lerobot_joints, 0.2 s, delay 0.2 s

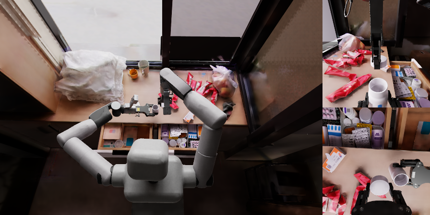R joints 135 7 -137 -70 44 -54 74, 443 -47 328, 0 1 -100, -4 100 1, 45. L joints -87 56 108 -97 -76 -9 -40, 436 15 255, 11 -96 -26, -99 -12 1, 45. Camera -86 -36 1298, 46 1 -89, 2 -100 0
{"right_j1.pos": 135.4, "right_j2.pos": 7.1, "right_j3.pos": -136.7, "right_j4.pos": -70.5, "right_j5.pos": 44.3, "right_j6.pos": -54.1, "right_j7.pos": 73.7, "right_grip.pos": 65, "left_j1.pos": -87.3, "left_j2.pos": 55.8, "left_j3.pos": 107.9, "left_j4.pos": -96.9, "left_j5.pos": -76.2, "left_j6.pos": -8.6, "left_j7.pos": -39.9, "left_grip.pos": 64}

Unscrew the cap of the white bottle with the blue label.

{"right_j1.pos": 132.2, "right_j2.pos": 5.0, "right_j3.pos": -137.0, "right_j4.pos": -64.3, "right_j5.pos": 50.7, "right_j6.pos": -39.2, "right_j7.pos": 79.4, "right_grip.pos": 0, "left_j1.pos": -87.1, "left_j2.pos": 57.6, "left_j3.pos": 107.9, "left_j4.pos": -97.6, "left_j5.pos": -77.0, "left_j6.pos": -8.3, "left_j7.pos": -34.9, "left_grip.pos": 0}
